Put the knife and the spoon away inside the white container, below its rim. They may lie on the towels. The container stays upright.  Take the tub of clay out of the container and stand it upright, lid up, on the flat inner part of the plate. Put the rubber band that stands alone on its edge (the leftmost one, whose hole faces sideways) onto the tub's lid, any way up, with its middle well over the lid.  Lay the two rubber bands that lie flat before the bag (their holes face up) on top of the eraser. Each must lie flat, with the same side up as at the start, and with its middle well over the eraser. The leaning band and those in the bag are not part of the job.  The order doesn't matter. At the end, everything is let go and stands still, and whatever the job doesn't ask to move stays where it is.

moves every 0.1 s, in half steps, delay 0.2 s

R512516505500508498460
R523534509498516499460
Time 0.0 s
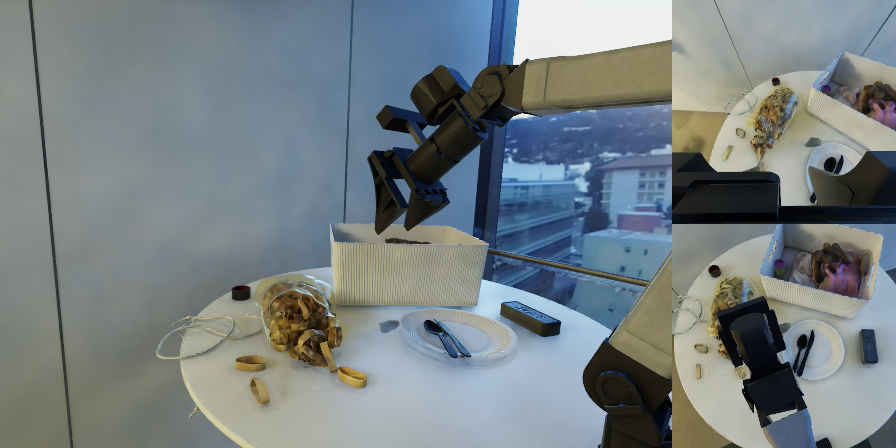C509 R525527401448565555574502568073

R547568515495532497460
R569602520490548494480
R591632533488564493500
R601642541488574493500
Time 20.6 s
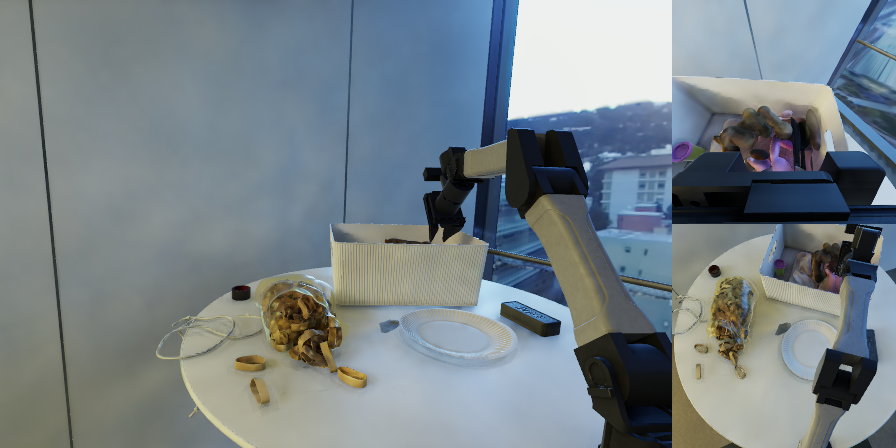C509 R569549493492564576599498512034

R319438500535424499500
R327462508533422502500
R352522508526420504500
R368570508517420504500
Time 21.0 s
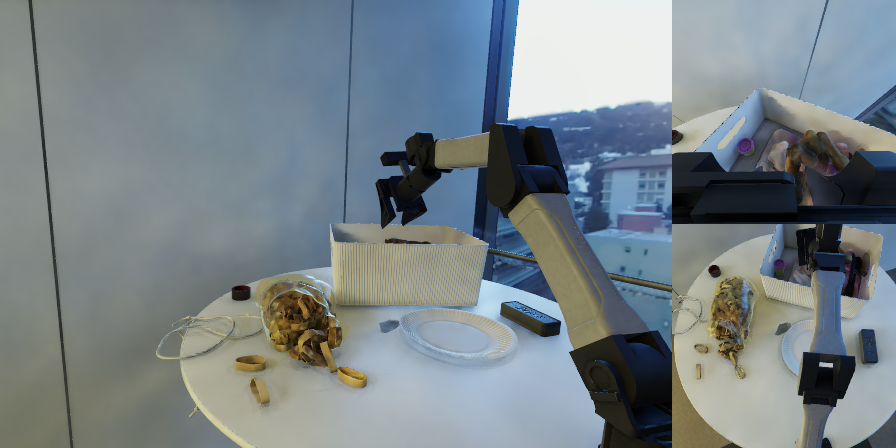C509 R539539491465555576589493546062

R397594501511428503500
R413588499512434505500
R434562500514446507500
R447536503517456508500
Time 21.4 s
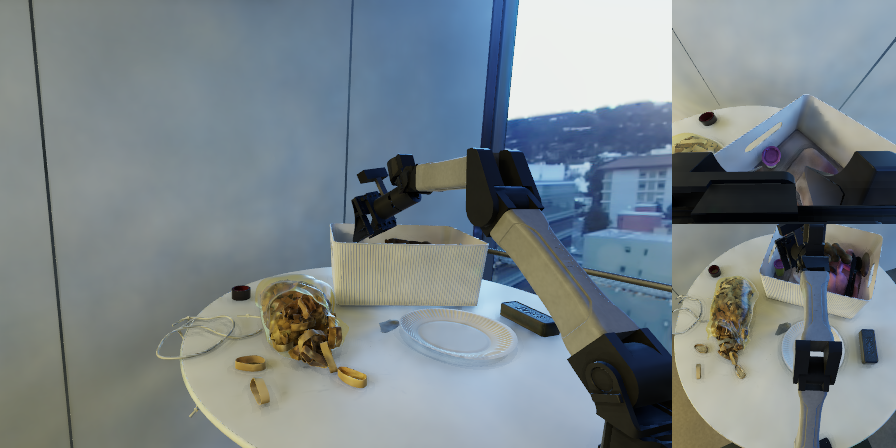C509 R518553492436550558563492577062

R460506506518470508500
R471492507518480508500
R479480507516488506500
R484476508514494507500
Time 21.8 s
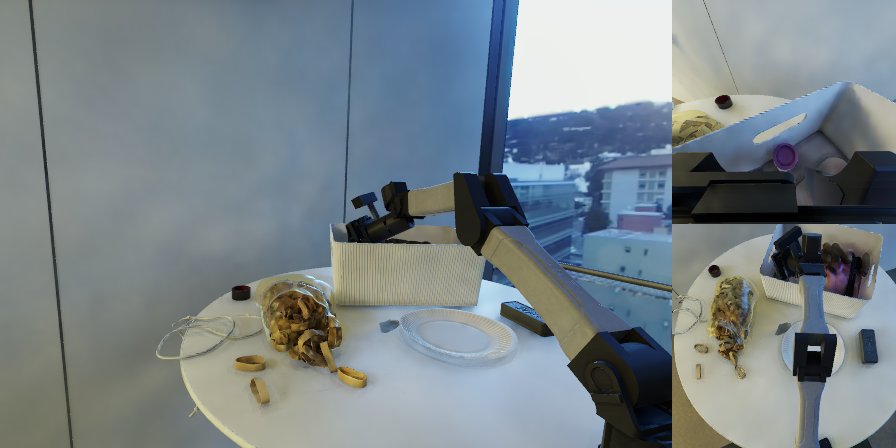C509 R512565491426550545548493587062

R487484505509496504500
R488488503507496502500
R490490500505498503500
R490490500505498503500
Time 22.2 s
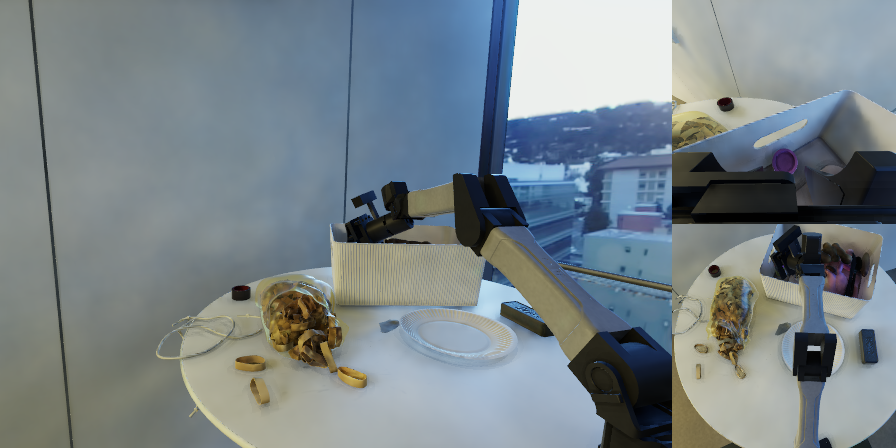C509 R511564492423546544545490589062

R492490502
R496492501
R500492500
R500494498
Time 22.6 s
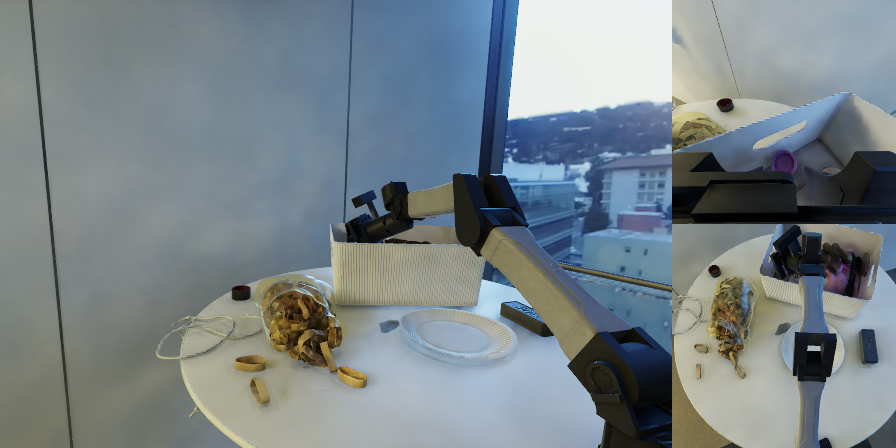C509 R510564492422545544545489589062

R500496498
R500494498
R500488500
R500488500
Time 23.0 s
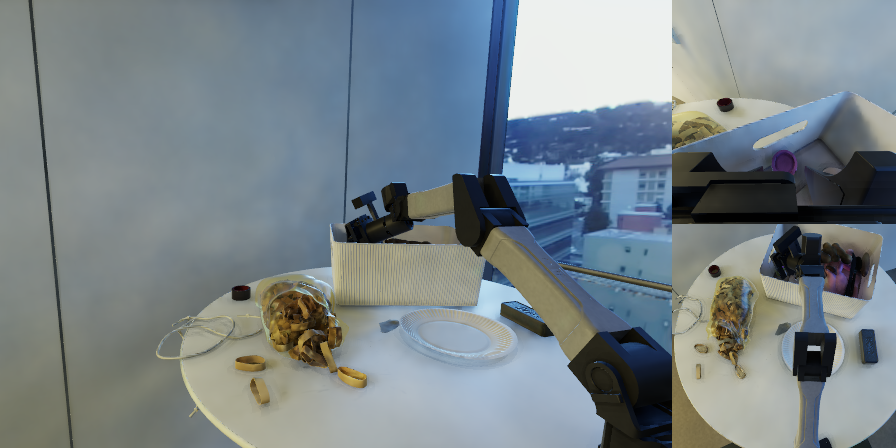C509 R510564492422545544544489589062

R500488500
R500488500
R500490500
R500488500
R500490500
R500490500
R500490500
R500490500
R500490500
R500490500
R500492500
R500494500
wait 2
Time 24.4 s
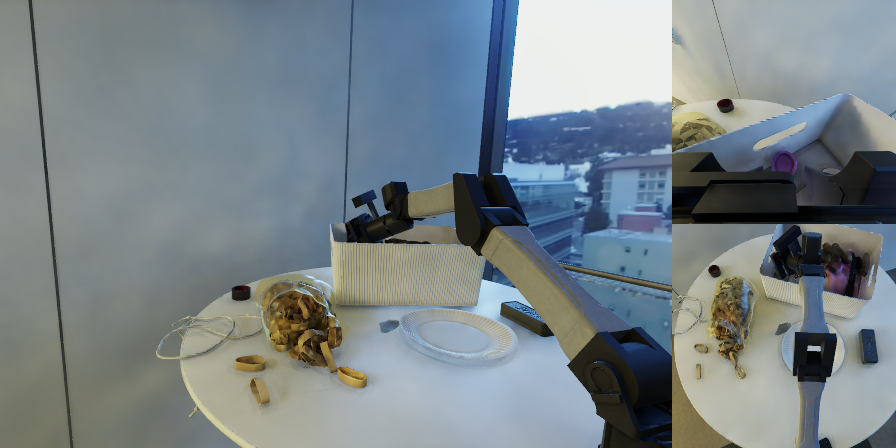C509 R510563492422544545544489589062

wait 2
R497508505
R492514510500504502500
R489522513
R485538514
R483548515
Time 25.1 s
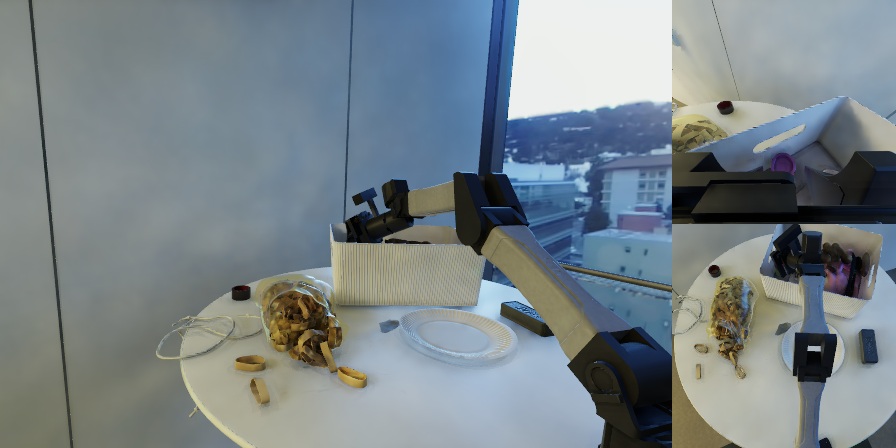C509 R510562493422543545545489589062

R482558517498504499500
R481578515495504497500
R484594512493504496500
R488600509490504494500
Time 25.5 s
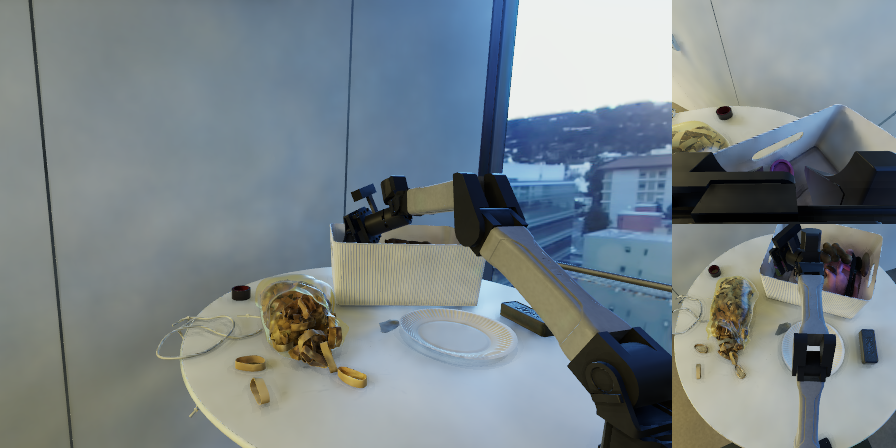C509 R508559494421541547546487588062

R488596511492502494500
R490580511495502495500
R495570505495502495500
R496564501493502496500
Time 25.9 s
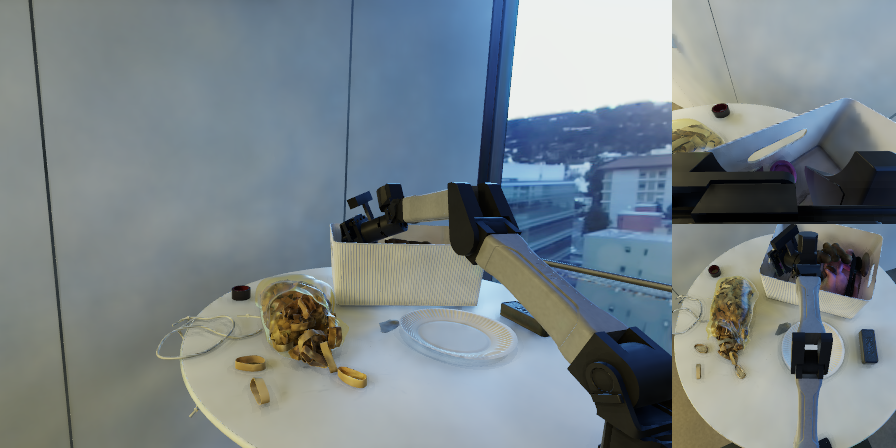C509 R506564495422541547546488588062

R498562500493502496500
R496562501493502496500
R496562501495502495500
R498558500495502495500
R498546499495502497500
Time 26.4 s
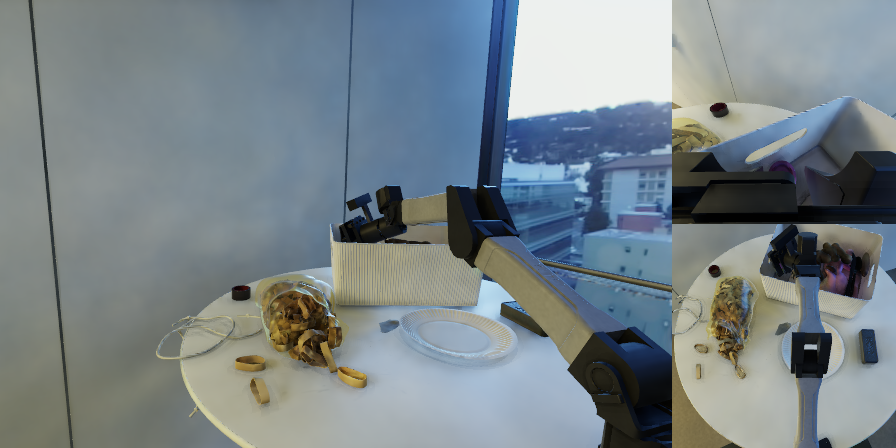C509 R506566496422542547546488588062

R496536499
R497530497
R497528497
R497522495
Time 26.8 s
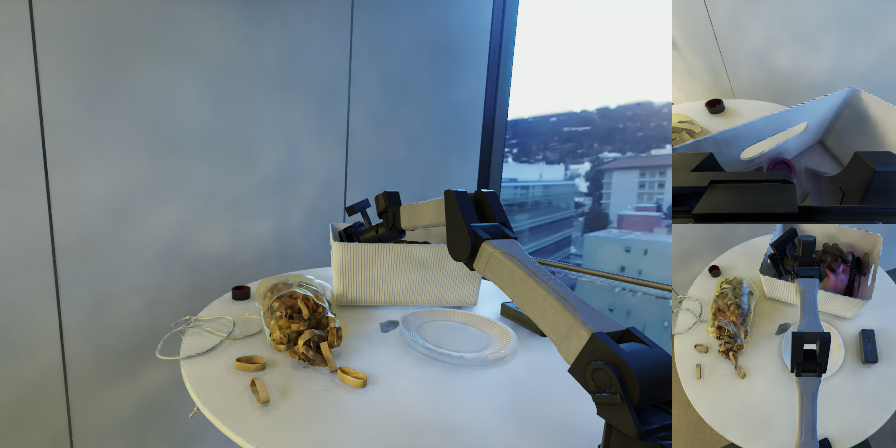C509 R506569496423543547547488587062

R497514495
R497504495
R497496497
R497494497
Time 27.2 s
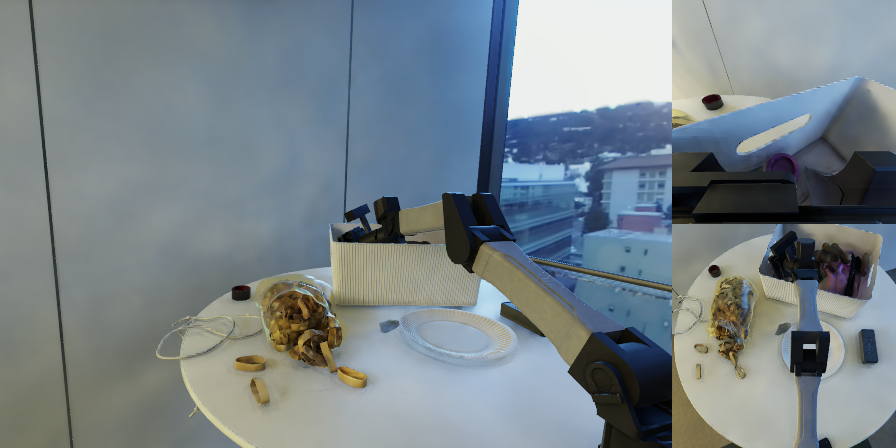C509 R506573496424544547547489587062

R498492499
R498492499
R498492499
R498492499
R498492499
R498492499
R498492499
R498492499
R498492499
R498492499
R498492499
R498492499
R498492499
R498492499
R498492500
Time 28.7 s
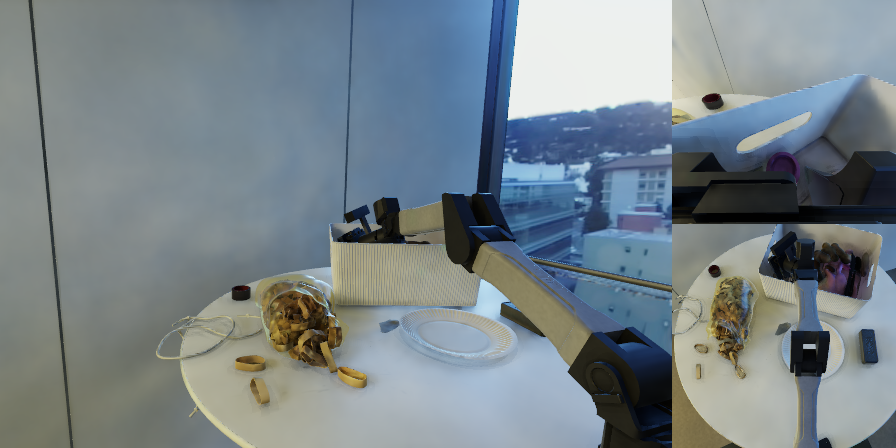C509 R506574496424545547547489587062

R498492500500498500466
R498494500502498500466
R501498504502500500478
R507510504500500500486
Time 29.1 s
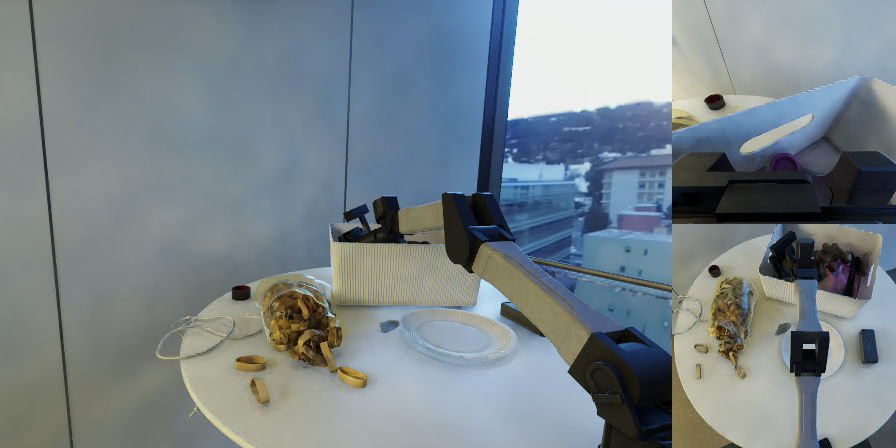C509 R505572495423545546547490588046

R507512504500500500486
R507512504500500500486
R512496499
R517482496
R524458488500502500490
R529426484502506500490
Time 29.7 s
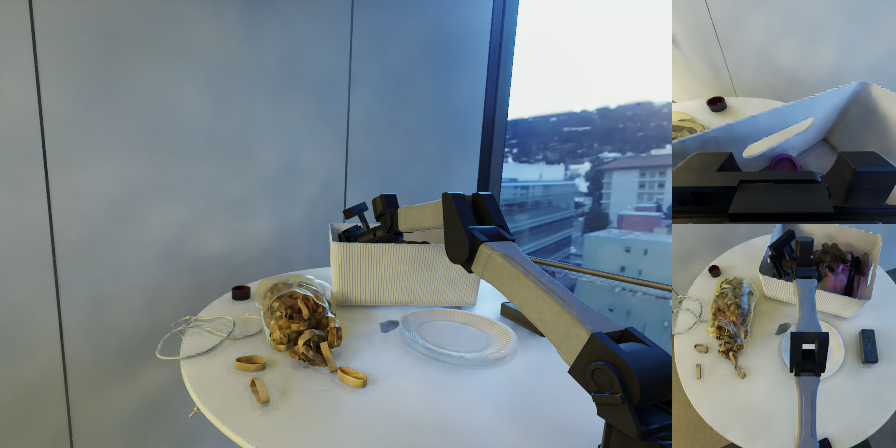C509 R505572495423545545546490588042

R535398477502508500490
R536370479506510500490
R535350483511512501490
R538340486515514502490
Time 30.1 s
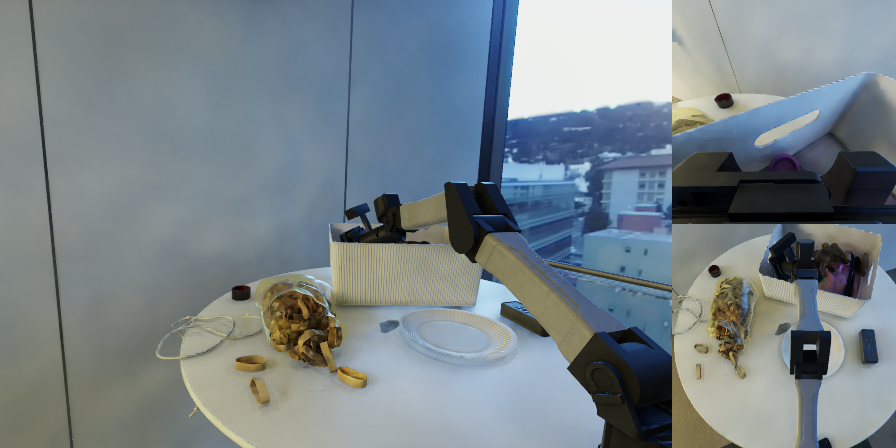C509 R506572491423547543546494589042

R543340483513518503490
R550350477511520501490
R564346461508524500490
R577338446506526499490
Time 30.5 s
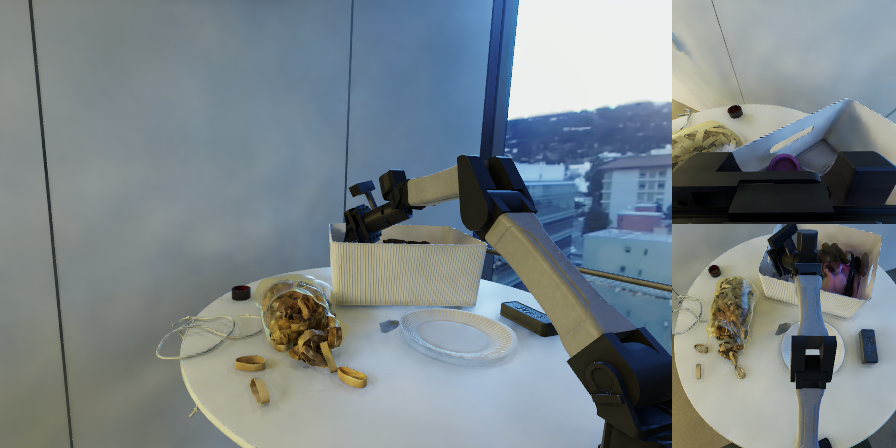C509 R508557486423546544547493588042

R591338426506528499490
R598338416508528500490
R610370396508530500490
R616404386508530500490
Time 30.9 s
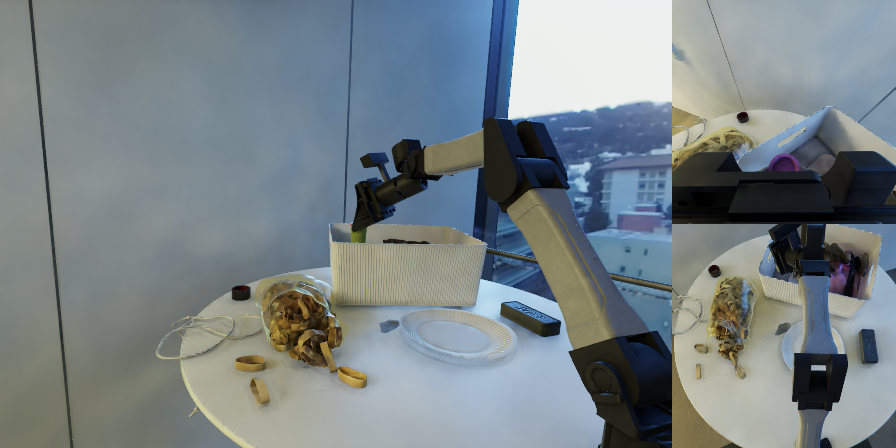C509 R516537476427546550553493584042

R623464381506530499490
R623502389510528500490
R620540404512526499490
R613560416516526500490
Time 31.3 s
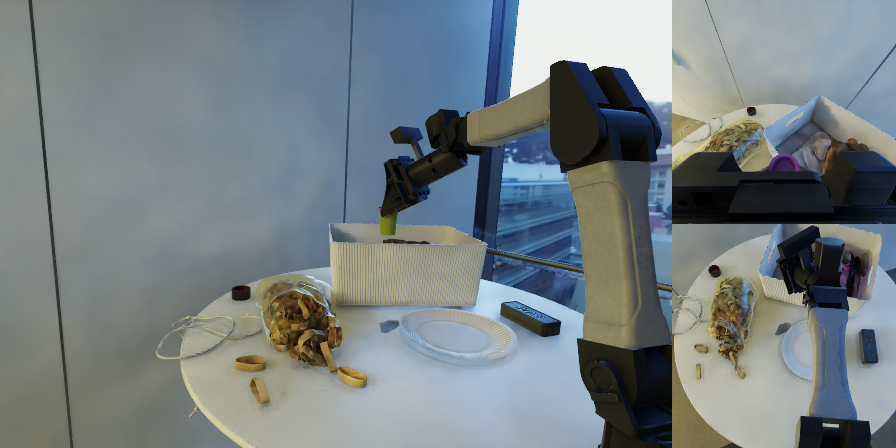C509 R532529454432548556561495579042

R603572433520522499490
R595576443525520500490
R583574461527516499490
R574572473531512499490
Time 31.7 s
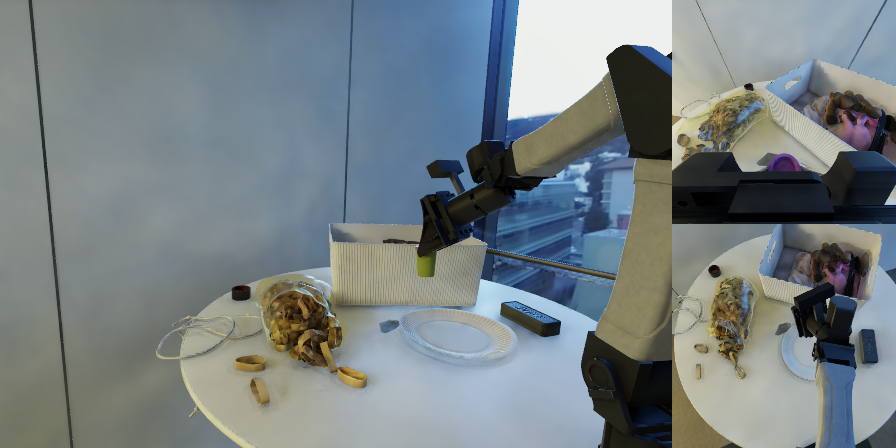C509 R549548435440553560570498572042

R557560490531508499490
R544546501532506498490
R529522517532504498490
R519514528531502499490
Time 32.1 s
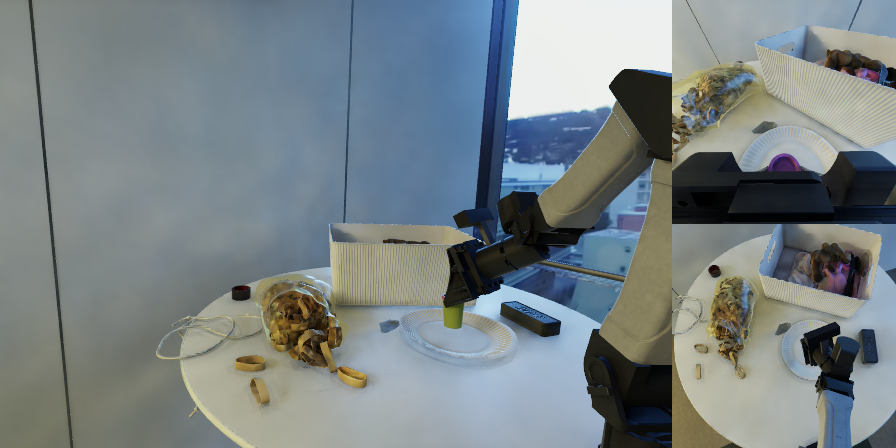C509 R560567425444554563575499567042

R514506530526502498490
R515506525520502497490
R516506515513504495490
R517506508507506496490
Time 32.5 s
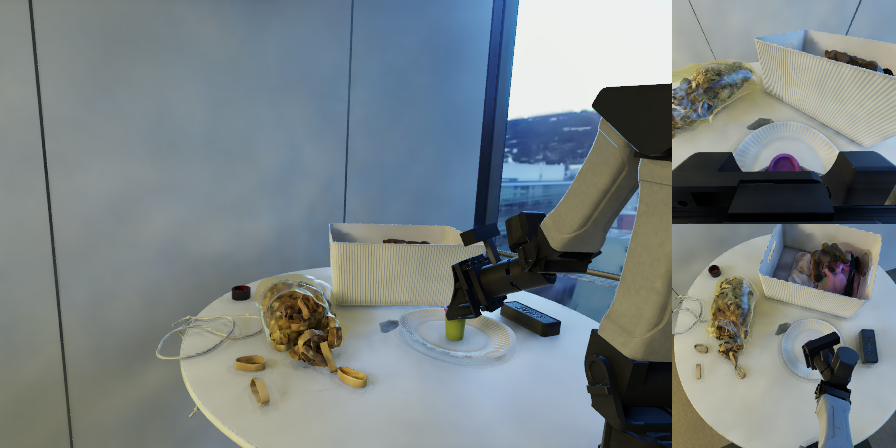C509 R561573426443546568574494567042

R517506502505508495490
R517506502503508495490
R519506501503508495490
R519506501501508496490
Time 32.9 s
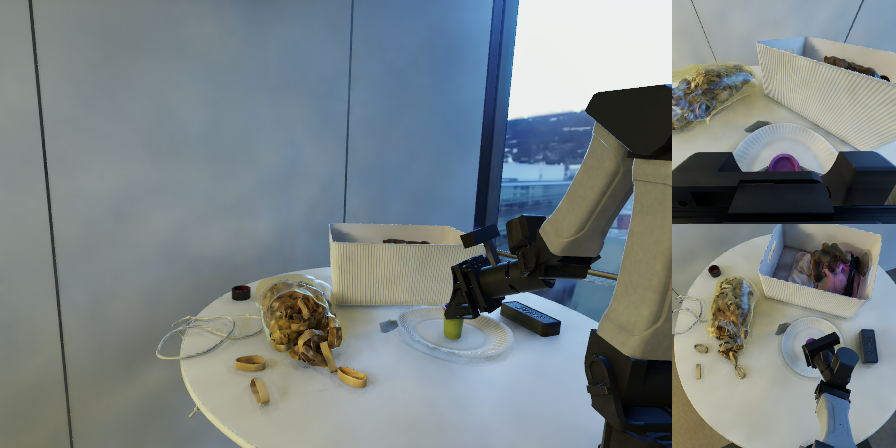C509 R561573427442544569574492567042

R517506502501508496490
R517506502501506496490
R515506500499506496490
R512506499499506496490
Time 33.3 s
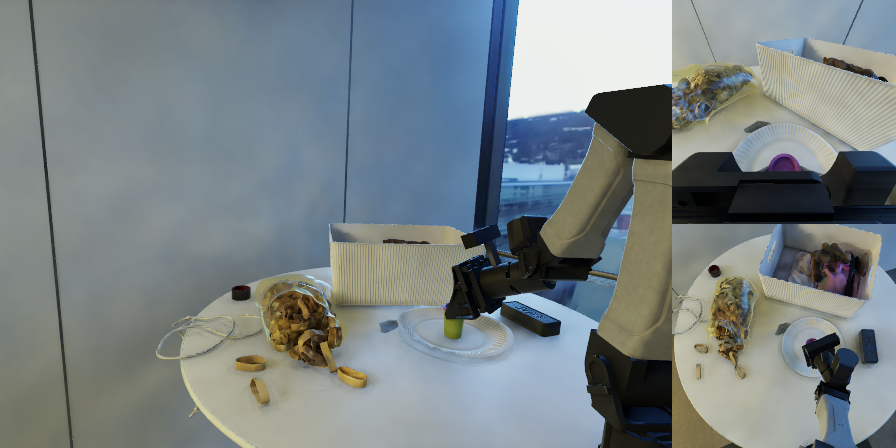C509 R561573427442543569574491567042

R508506498
R505506497
R506506499
R505506497
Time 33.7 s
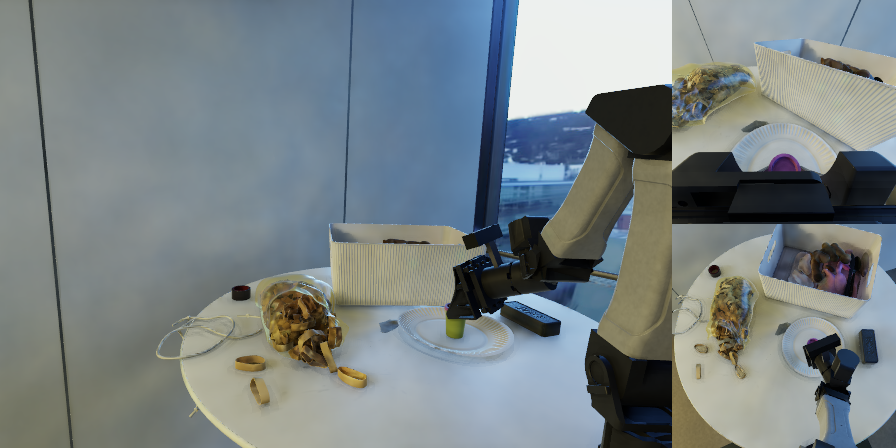C509 R562573427443542571575490566042

R505506497
R505506497497502497524
R503506497497502497524
R501504496496500499520
R489492499499494504500
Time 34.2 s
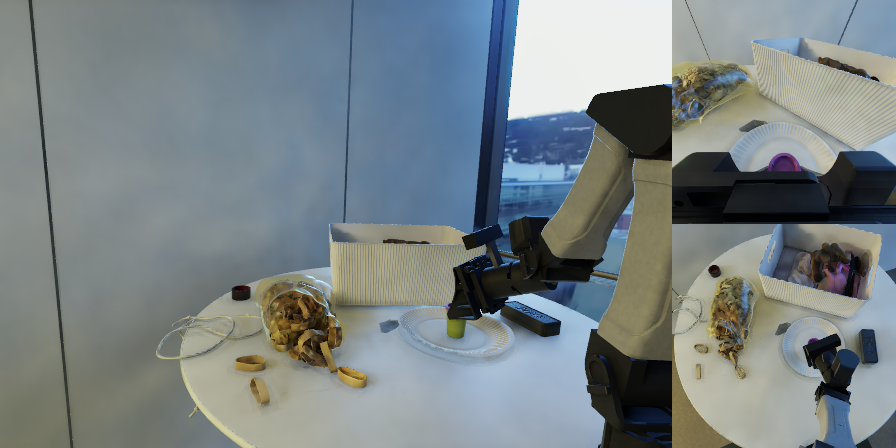C509 R564574427446544572576488564056

R488468495503492505500
R493448487506492507500
R487424474505492505500
R478414462501492504500
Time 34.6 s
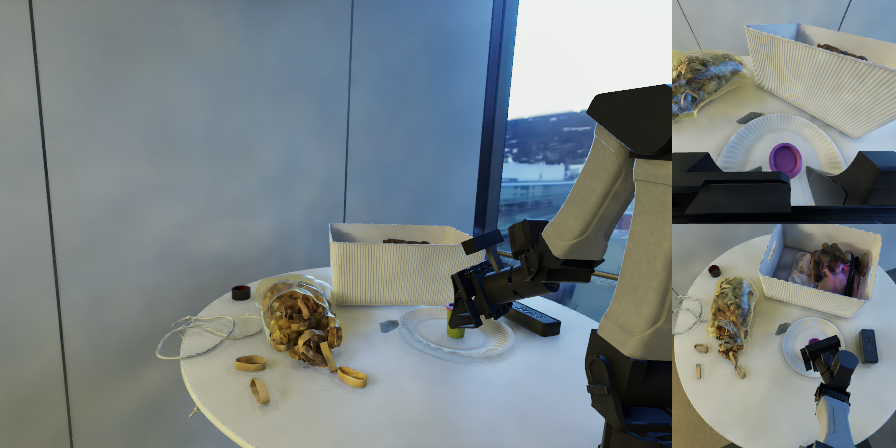C509 R565575425449548571577489562066

R443430444492494500478
R415450433483498496478
R378476417471502493489
R370494411463512491509
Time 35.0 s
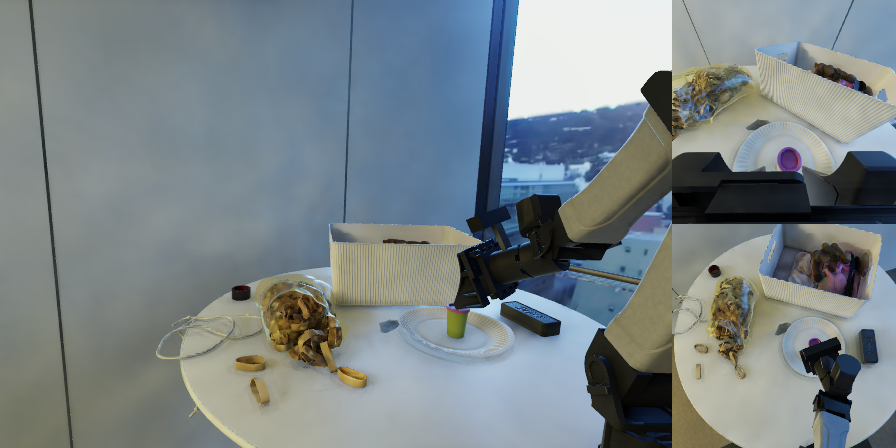C509 R562563420448546572576486563044

R371502413460522489500
R376502418462528487500
R378504425464534486500
R379508429466536486500
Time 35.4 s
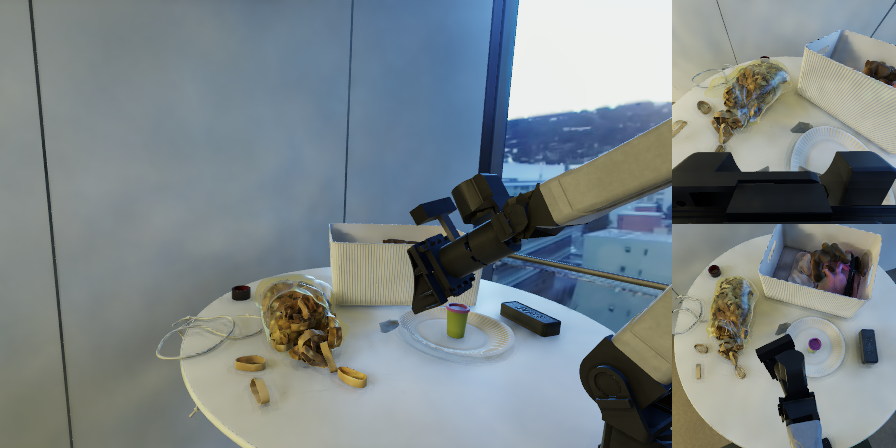C509 R540562405447559561570491571043

R375508428468536487500
R370508425468534489500
R366506424468532489500
R363508421468528489500
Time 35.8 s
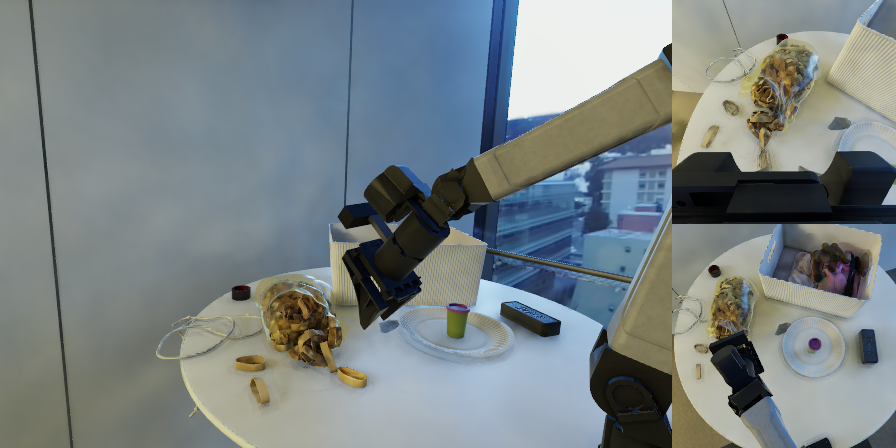C509 R514564390459575552574494567043

R371510423471526491500
R382514424471524491500
R407518435475522492500
R422520443477518491500
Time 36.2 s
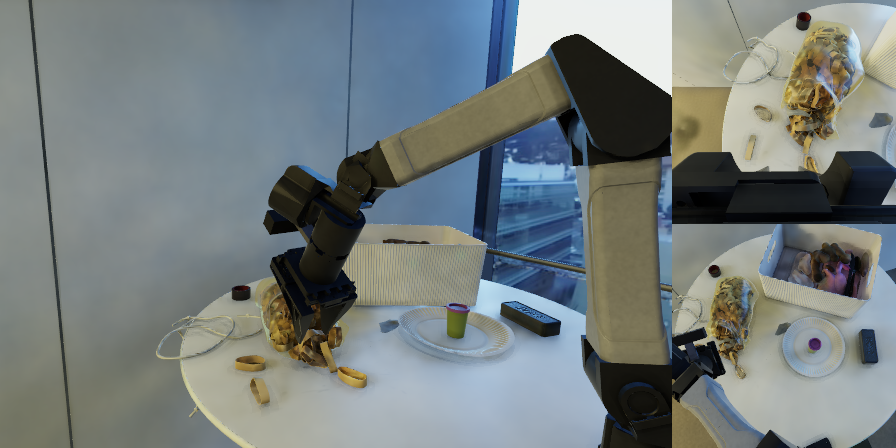C509 R491565379469584544579497561043

R450524459482514494500
R464524470484510496500
R480518478487508499500
R481510482490504502500
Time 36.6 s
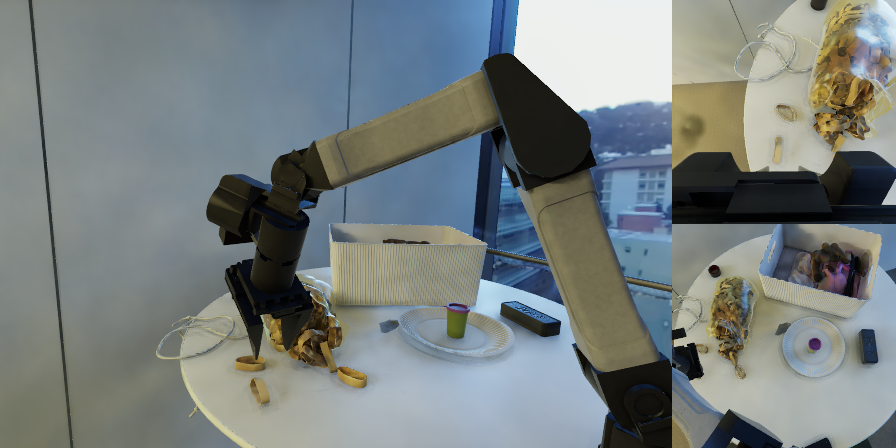C509 R480568373476589539583498556043

R479502483493502506500
R477500483494502508500
R475500484494502508500
R475500484494500508500
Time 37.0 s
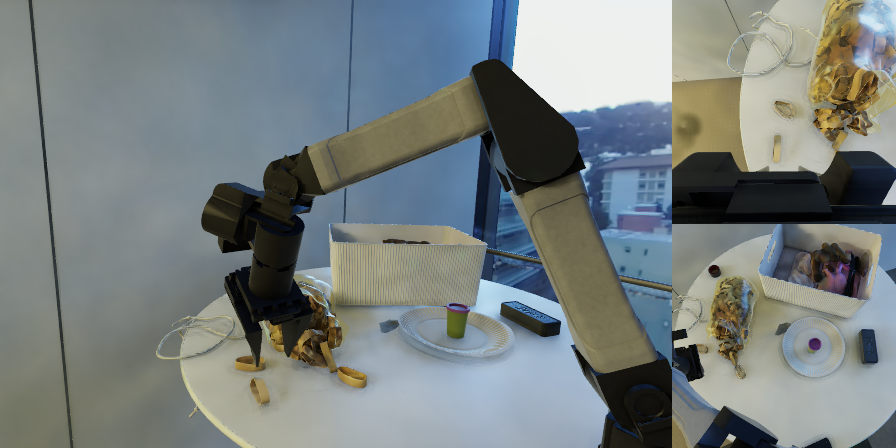C509 R480570372480590538584496554043

R478500485493500506500
R483502490495500505500
R490502494
R495502497
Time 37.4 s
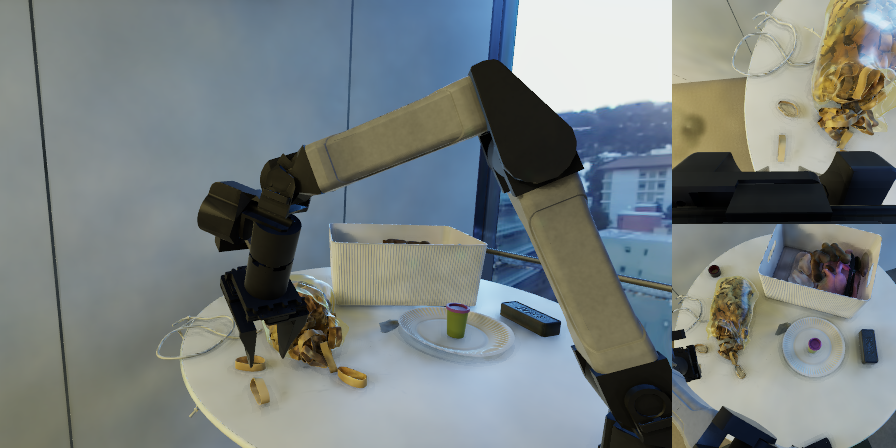C509 R478570371479590537585498553043

hold
hold
hold
hold
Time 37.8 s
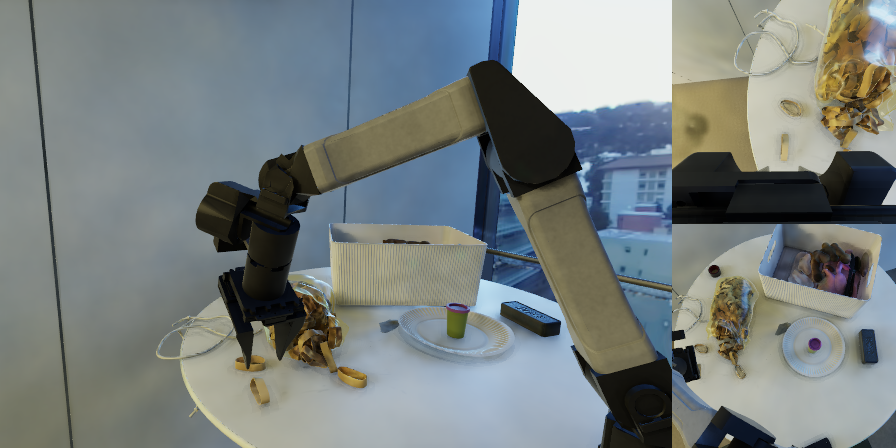C509 R477570370478591536585500553043

hold
hold
hold
hold
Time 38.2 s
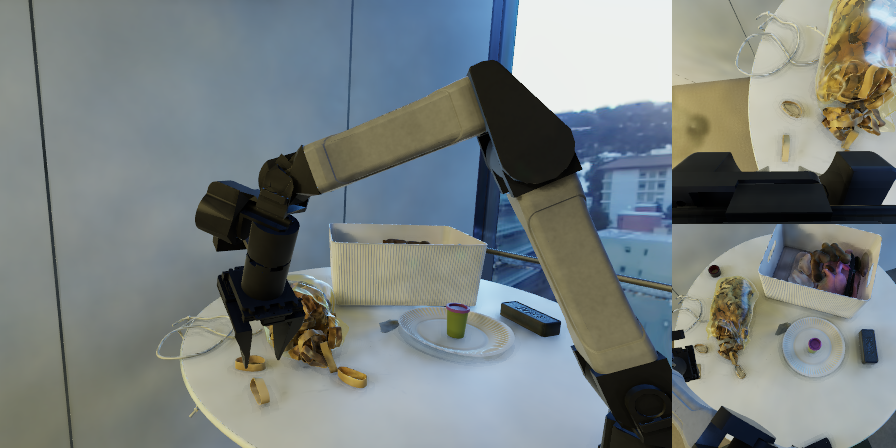C509 R477570370477591536585501553043

R500516508
R497532513500504498500
R497548519500506498500
R498558523500508498500
R499554521500506498500
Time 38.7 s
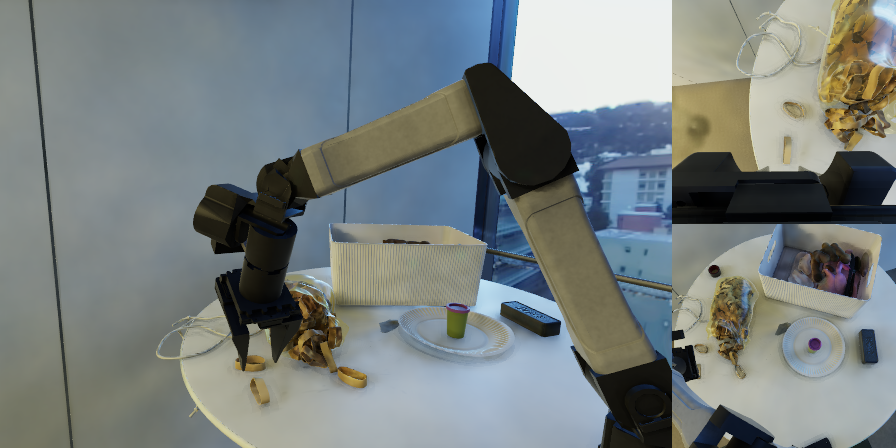C509 R476571370477590536585501553043

R501548522500506500500
R501536522
R501532518
R502522516
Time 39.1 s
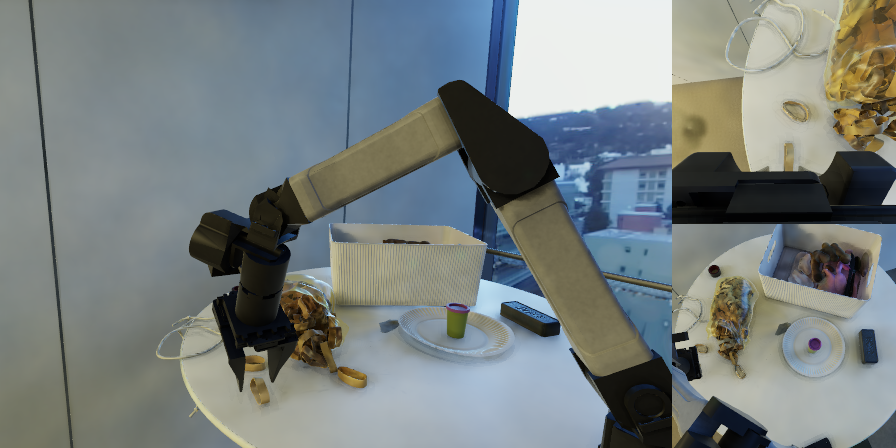C509 R475580371478591536586500552043

R503514514
R509508510
R511506510
R511506510
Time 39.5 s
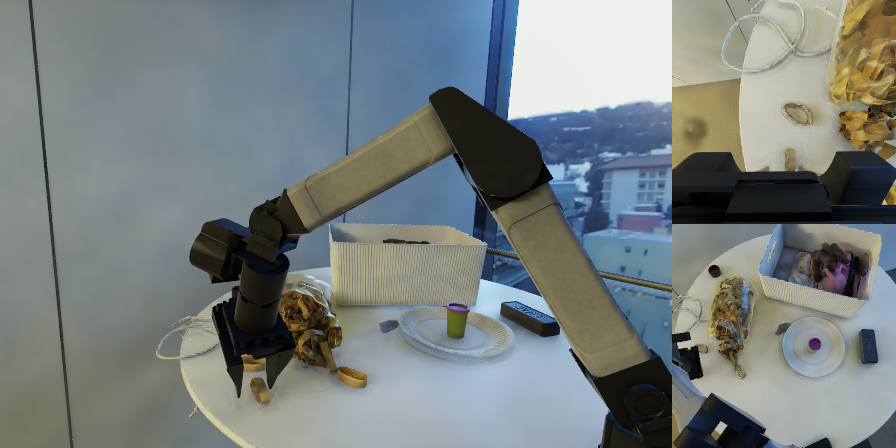C509 R474583372477590536586501551043

R513506509
R512506507499502496460
R509504504500502498460
R504502501500500498469
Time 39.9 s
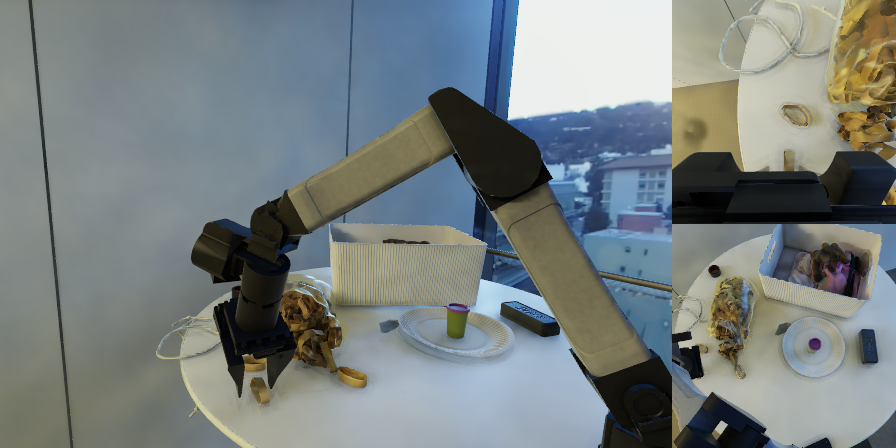C509 R474583373478591536586501550037

R503500497500500498490
R504500499501500498491
R504500499501500498491
hold
